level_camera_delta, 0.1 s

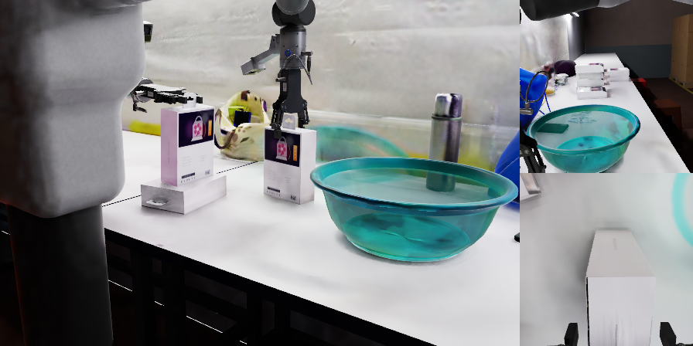R 68 176 1082, 0 100 0, 73 0 68, 70. L -152 101 1045, 80 10 -59, -59 0 -81, 40. Camera 333, 0 25 97, 100 0 0

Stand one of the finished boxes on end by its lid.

R500500500500500500500 L491503506498500497460
